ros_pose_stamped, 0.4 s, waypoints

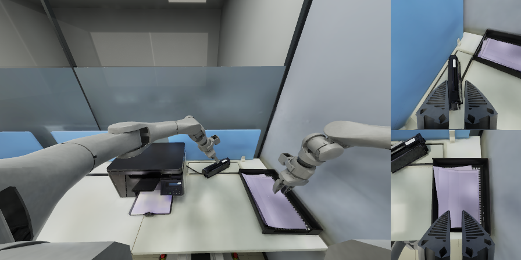R 253 -426 151, 14 0 -99, -1 -100 0, 35. L 496 -122 157, 32 -42 -85, -87 -48 -9, 52. Base. Camera -120 25 714, 89 0 -46, 0 -100 0
right_pose: {position: {x: 0.2525, y: -0.4263, z: 0.1512}, orientation: {x: -0.997, y: 0.007, z: -0.073, w: 0.000}}
right_gripper: {position: 0.0354}
left_pose: {position: {x: 0.4955, y: -0.1217, z: 0.1571}, orientation: {x: 0.821, y: -0.502, z: 0.253, w: 0.099}}
left_gripper: {position: 0.0517}
base: {forward: 0.0000, left: 0.0000, turn_left: 0.000}

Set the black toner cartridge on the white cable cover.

right_pose: {position: {x: 0.2526, y: -0.4266, z: 0.1513}, orientation: {x: -0.997, y: 0.007, z: -0.073, w: 0.000}}
right_gripper: {position: 0.0364}
left_pose: {position: {x: 0.5059, y: -0.1217, z: 0.1683}, orientation: {x: 0.819, y: -0.500, z: 0.264, w: 0.095}}
left_gripper: {position: 0.0540}
base: {forward: -0.0002, left: -0.0003, turn_left: 0.000}
